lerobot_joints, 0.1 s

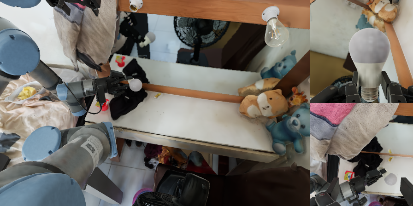R joints -73 -54 -113 -77 81 14, 370 -287 612, 46 -3 -89, 0 -100 3, 87. L joints -125 -151 -109 72 59 74, 407 -388 258, 40 -91 -13, -35 -2 -94, 35. Camera -163 -570 913, 57 6 -82, 10 -99 -1
{"right_j1.pos": -72.7, "right_j2.pos": -53.8, "right_j3.pos": -112.9, "right_j4.pos": -77.4, "right_j5.pos": 81.1, "right_j6.pos": 14.3, "right_grip.pos": 100, "left_j1.pos": -124.6, "left_j2.pos": -150.7, "left_j3.pos": -109.2, "left_j4.pos": 71.5, "left_j5.pos": 58.5, "left_j6.pos": 74.3, "left_grip.pos": 40}

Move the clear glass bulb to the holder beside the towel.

{"right_j1.pos": -72.7, "right_j2.pos": -53.8, "right_j3.pos": -112.9, "right_j4.pos": -77.4, "right_j5.pos": 81.1, "right_j6.pos": 14.3, "right_grip.pos": 100, "left_j1.pos": -123.6, "left_j2.pos": -153.3, "left_j3.pos": -106.5, "left_j4.pos": 78.3, "left_j5.pos": 53.5, "left_j6.pos": 61.0, "left_grip.pos": 0}
